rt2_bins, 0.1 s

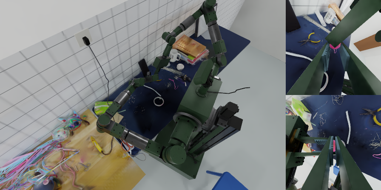R 362 -154 223, 13 48 -87, -22 -84 -50, 4. L 351 -135 213, -23 -83 -50, -77 -16 61, 21. Camera 51 574 1162, 27 -45 -85, -86 -51 0

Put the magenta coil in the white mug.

0 128 128 128 128 128 128 255 128 128 128 128 128 128 143
